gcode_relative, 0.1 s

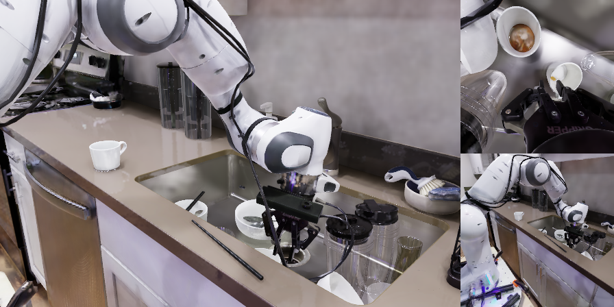R 639 -47 -92, -12 9 -99, -35 93 12, 34. Camera 17 -544 436, 63 70 -34, 74 -67 0

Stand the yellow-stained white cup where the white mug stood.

G91 G1 X0.0 Y0.0 Z0.0 A0.0 B0.0 C0.0 S33.8
